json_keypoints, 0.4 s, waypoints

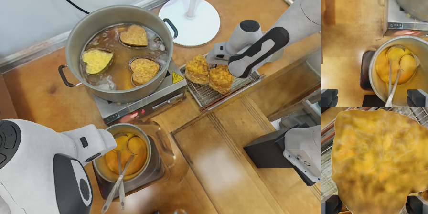R 487 -331 111, 1 0 -100, 58 81 1, 75. L 329 370 429, -1 2 -100, 0 -100 -2, 78. Camera 212 206 928, 28 -16 -95, -50 -87 0
{"right": {"points": [484.9, -331.0, 230.8, 459.1, -369.7, 110.5, 514.4, -292.8, 111.2]}, "left": {"points": [331.1, 368.0, 548.9, 329.5, 321.3, 428.0, 329.4, 419.3, 429.9]}}

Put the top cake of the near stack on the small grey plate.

{"right": {"points": [479.8, -331.9, 239.7, 452.9, -369.6, 119.7, 506.9, -294.4, 119.7]}}
